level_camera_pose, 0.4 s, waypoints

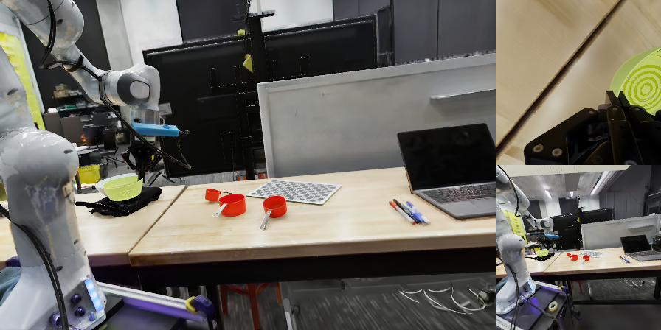R -371 234 952, -20 97 -12, -79 -23 -57, 4. Camera 386, -3 23 97, 99 12 0
R407558488480597488421477443004

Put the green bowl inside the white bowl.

R388554524476597497403476490000
